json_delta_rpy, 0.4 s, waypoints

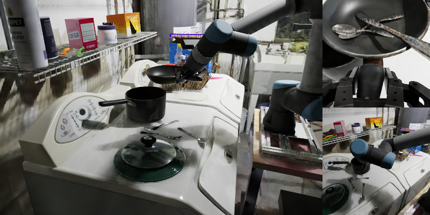R 431 290 189, 52 -43 -74, -68 -73 -6, 35. Camera 182 1233 467, 32 -87 -38, -94 -34 0

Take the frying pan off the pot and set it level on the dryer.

{"arm": {"position": {"x": -84.5, "y": -63.5, "z": -17.3}, "rotation": {"roll": -0.5, "pitch": -0.3, "yaw": -2.8}, "grip": 0.00}}
